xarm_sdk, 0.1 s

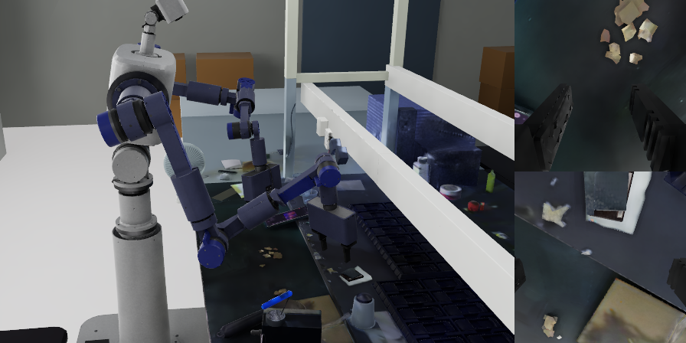R 530 -358 99, 18 10 -98, 51 -86 1, 82. L 377 -53 92, 10 -10 -99, -73 -69 -1, 33. Camera 122 -1766 869, 12 93 -34, 99 -13 0
right.set_servo_cartesian([530.4, -358.3, 98.9, 179.7, -11.6, 30.5])
right.set_gripper_position(849)
left.set_servo_cartesian([376.6, -53.5, 91.8, -179.7, -8.3, -46.6])
left.set_gripper_position(341)

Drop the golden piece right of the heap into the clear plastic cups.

right.set_servo_cartesian([530.5, -358.2, 99.0, 179.6, -11.6, 30.5])
right.set_gripper_position(845)
left.set_servo_cartesian([372.2, -88.7, 60.9, -179.7, -6.9, -47.1])
left.set_gripper_position(342)
